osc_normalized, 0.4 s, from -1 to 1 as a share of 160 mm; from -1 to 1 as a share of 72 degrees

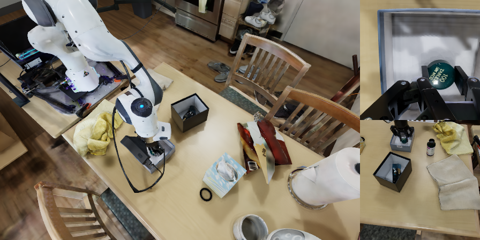R 636 -98 27, -1 -1 -100, -100 7 1, 39. Camera 956 -307 836, -34 44 -83, 79 61 0

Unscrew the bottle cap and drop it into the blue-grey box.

[0.004, -0.001, -0.060, 0.001, 0.005, 0.002, 0.88]
